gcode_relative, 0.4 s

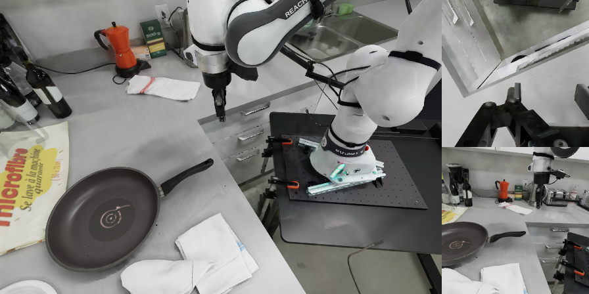R 394 -20 633, -10 -5 -99, -9 100 -4, 64. Camera 360 507 1100, 5 -64 -77, -100 -7 0

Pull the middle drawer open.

G91 G1 X-14.7 Y-50.6 Z-26.3 A-3.8 B1.3 C4.8 S57.8
